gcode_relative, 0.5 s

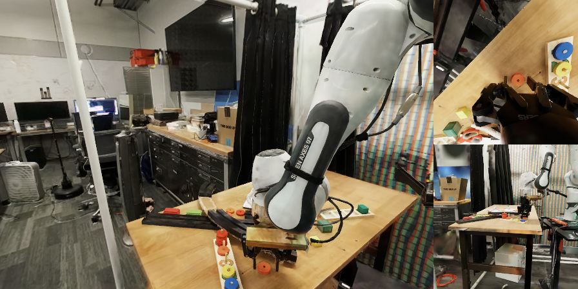R 396 12 17, 0 -1 -100, 79 61 -1, 54. Camera 130 459 508, 69 -68 -24, -70 -71 -2

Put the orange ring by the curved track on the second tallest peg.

G91 G1 X0.1 Y0.1 Z-0.2 A0.0 B0.0 C0.0 S54.2
